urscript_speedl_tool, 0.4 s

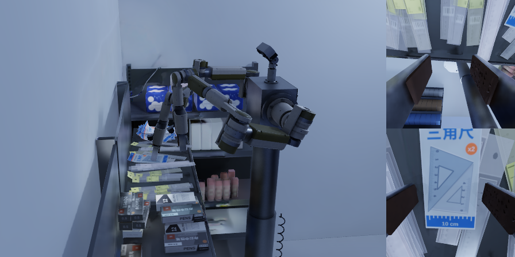R -183 762 1721, -23 97 4, 7 -2 100, 83. L -48 640 1535, 6 100 3, -19 -2 98, 50. Camera 793, 0 34 94, 100 0 0

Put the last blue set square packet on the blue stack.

speedl(in_tool([0.004, 0.006, 0.007, 0.11, 0.03, 0.05]), a=5) # right
rq_move(0) # right
speedl(in_tool([0.000, 0.000, 0.000, 0.00, 0.00, 0.00]), a=5) # left
rq_move(106) # left
